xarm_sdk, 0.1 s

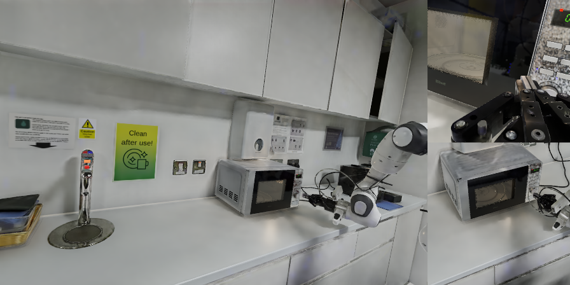R 603 -101 118, 94 33 5, 32 -93 16, 0. Camera -116 964 474, 86 -51 -9, -50 -86 11
arm.set_servo_cartesian([602.9, -101.2, 117.6, 72.5, -80.3, 126.8])
arm.set_gripper_position(3)

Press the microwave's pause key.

arm.set_servo_cartesian([618.0, -113.4, 120.7, 61.8, -89.4, 123.3])
